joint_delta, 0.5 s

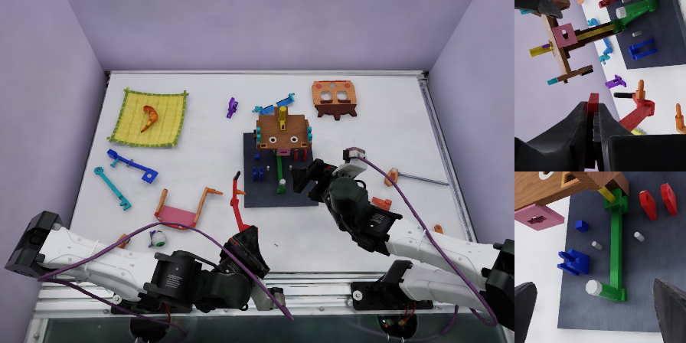R joints 50 60 27 14 33 45, 272 -93 158, 93 25 -29, 6 -84 -53, 81. L joints -103 54 36 -22 -51 60, 100 51 198, 65 -64 -41, -27 31 -91, 7. Camera -164 54 954, 49 -2 -87, -2 -100 1

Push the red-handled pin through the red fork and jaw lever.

R182598388740102769501 L508742653750491572493
